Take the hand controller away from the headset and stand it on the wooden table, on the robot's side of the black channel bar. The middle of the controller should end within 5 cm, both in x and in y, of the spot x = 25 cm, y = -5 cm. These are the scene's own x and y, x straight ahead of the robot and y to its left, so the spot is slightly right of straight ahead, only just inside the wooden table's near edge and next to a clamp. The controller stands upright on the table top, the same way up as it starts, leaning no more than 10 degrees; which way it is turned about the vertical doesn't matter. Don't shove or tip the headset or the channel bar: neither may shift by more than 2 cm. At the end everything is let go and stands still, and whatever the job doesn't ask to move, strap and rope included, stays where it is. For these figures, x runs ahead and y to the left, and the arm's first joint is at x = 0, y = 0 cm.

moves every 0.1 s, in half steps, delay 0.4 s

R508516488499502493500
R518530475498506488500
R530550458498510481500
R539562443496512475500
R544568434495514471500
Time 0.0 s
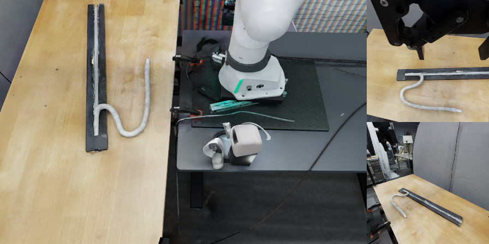C563 R452612400490599492514494401088e579544397

R534548450495512478500
R534548450495512478500
R537550447494514477500
R544558439493516472500
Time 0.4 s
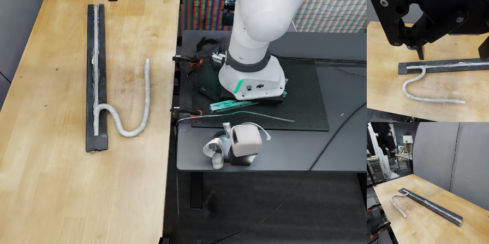C563 R457620394499600492509492401088e577543397

R537550447494514477500
R536552446496514475500
R539554443496514475500
R544560436495516471500
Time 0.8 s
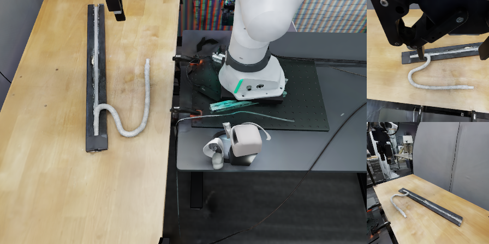C563 R461628388510599490503490401088e573542396

R536550446496512475500
R537552444496514475500
R539552443496514475500
R542560438496516473500
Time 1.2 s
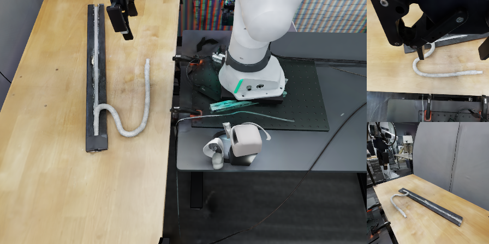C563 R466637381520597488496488401088e569540396

R534548447497514477500
R533552445496514475500
R533556442496516475500
R535564436496516473500
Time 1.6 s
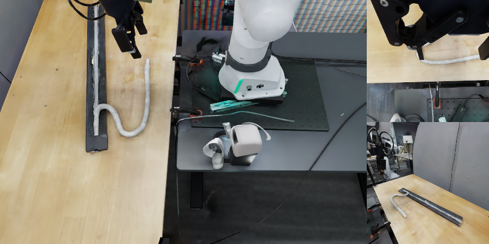C563 R472645374531594485490487401088e562538396

R529554446498514478500
R527556445498514478500
R529558441497516477500
R534564437496518475500
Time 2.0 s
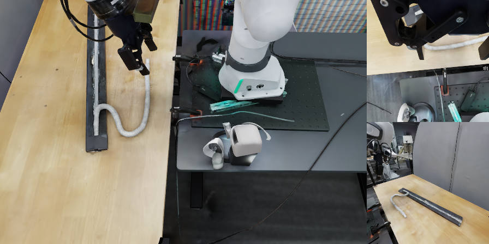C563 R478653367542589481483487402088e555537395

R529556446498516478500
R529558446498516478500
R530560442500516477500
R535564436497516474500
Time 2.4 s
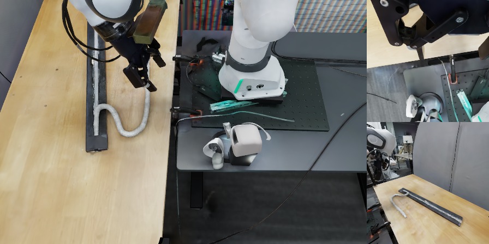C563 R483661359551583477476488404088e545536394

R530554445498514478500
R533558445498514478500
R533560442500516477500
R537564437500518474500
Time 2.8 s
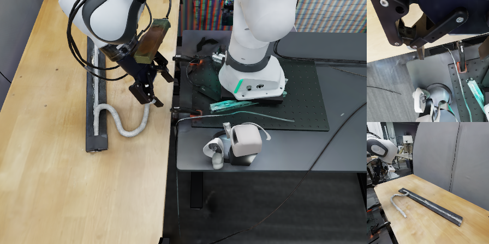C563 R488670352559576473470490405088e534537392

R529552446500514477500
R530552448500514477500
R524546450499514480500
R521544450498514481500
